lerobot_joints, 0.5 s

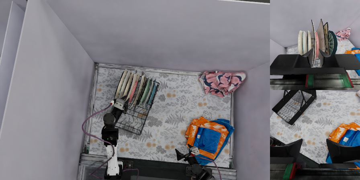R joints 52 39 35 -24 19 23, 195 -127 180, 78 44 -45, 40 -90 -18, 92. L joints 7 97 117 -34 29 -1, 475 284 429, 91 -36 -21, -34 -93 13, 22. Camera 364 219 1533, 15 2 -99, 10 -100 0
{"right_j1.pos": 51.6, "right_j2.pos": 39.2, "right_j3.pos": 34.9, "right_j4.pos": -24.3, "right_j5.pos": 19.3, "right_j6.pos": 22.9, "right_grip.pos": 100, "left_j1.pos": 6.8, "left_j2.pos": 96.9, "left_j3.pos": 117.1, "left_j4.pos": -34.1, "left_j5.pos": 28.6, "left_j6.pos": -0.6, "left_grip.pos": 24}

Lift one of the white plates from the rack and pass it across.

{"right_j1.pos": 51.6, "right_j2.pos": 39.2, "right_j3.pos": 34.9, "right_j4.pos": -24.3, "right_j5.pos": 19.3, "right_j6.pos": 22.9, "right_grip.pos": 100, "left_j1.pos": 4.8, "left_j2.pos": 98.8, "left_j3.pos": 112.2, "left_j4.pos": -28.9, "left_j5.pos": 24.8, "left_j6.pos": -0.3, "left_grip.pos": 16}
